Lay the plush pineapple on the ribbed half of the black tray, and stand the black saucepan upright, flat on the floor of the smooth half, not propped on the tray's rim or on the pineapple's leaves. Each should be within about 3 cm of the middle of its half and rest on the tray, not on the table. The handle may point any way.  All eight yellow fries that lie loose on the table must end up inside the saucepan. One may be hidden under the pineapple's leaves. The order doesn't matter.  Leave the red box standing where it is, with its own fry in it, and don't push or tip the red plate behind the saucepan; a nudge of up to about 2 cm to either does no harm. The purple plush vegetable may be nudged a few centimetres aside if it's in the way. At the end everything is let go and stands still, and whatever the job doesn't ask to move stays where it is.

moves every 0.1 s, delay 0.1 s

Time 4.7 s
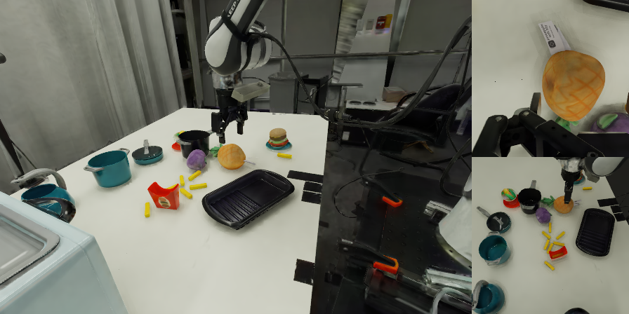C528 R493580422501600499437500422088e564447357

R496532505
R495530506
R495527506
R495523506502500502500
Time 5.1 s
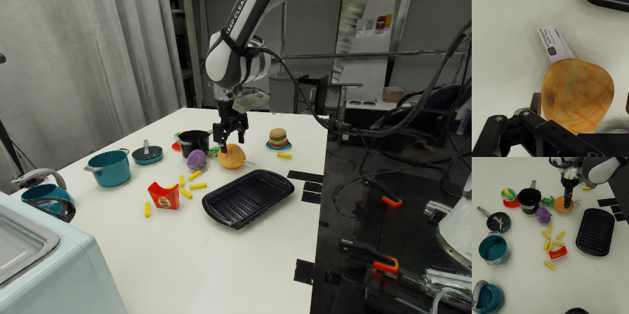C528 R493588422502600498437500422088e561451360

R495517505502500502500
R495514505502500503500
R495511505502500503500
R495511505502500503500
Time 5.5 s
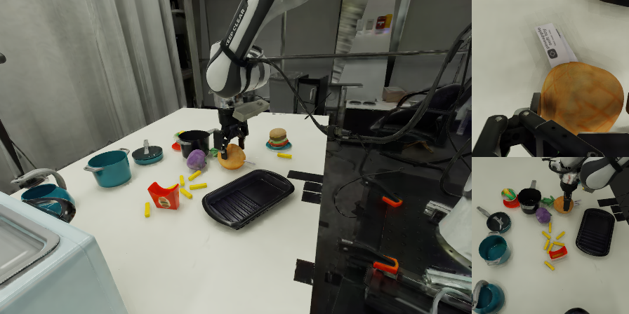C528 R493594422502600498437500422088e559454361

R496511505502500502500
R496512505502500502500
R496511504502500502500
R496509504502500502500
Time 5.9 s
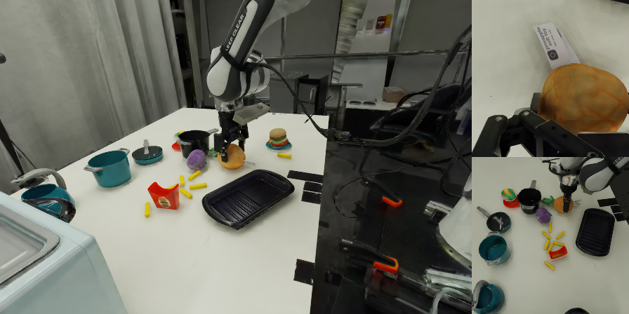C528 R493596422502600498437500422088e558455362

R496506504502500502500
R495503505502500503500
R495502505502500503500
R496501504502500503500
